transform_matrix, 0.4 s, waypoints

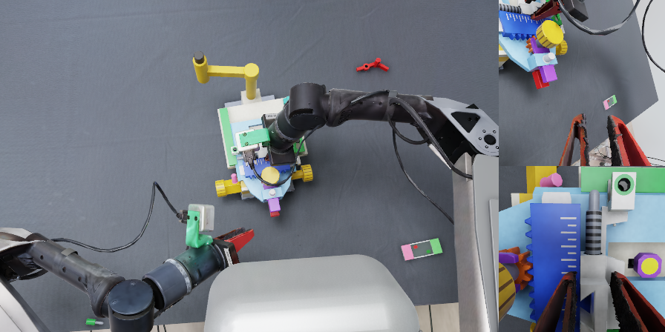R 442 -25 129, -2 27 -96, 100 8 0, 23. L 253 46 259, 44 -73 -53, -26 -66 70, 19. Camera 169 47 1035, 26 -3 -97, -10 -99 0
right matrix: -0.074 0.997 -0.016 0.442 0.960 0.076 0.271 -0.025 0.271 0.005 -0.962 0.129; gripper: 0.023
left matrix: 0.861 -0.262 0.437 0.253 0.168 -0.663 -0.729 0.046 0.481 0.701 -0.527 0.259; gripper: 0.019

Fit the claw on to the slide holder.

right matrix: -0.076 0.997 -0.016 0.442 0.962 0.078 0.263 -0.026 0.263 0.004 -0.965 0.134; gripper: 0.033
left matrix: 0.860 -0.263 0.437 0.253 0.168 -0.663 -0.730 0.046 0.481 0.701 -0.526 0.259; gripper: 0.018
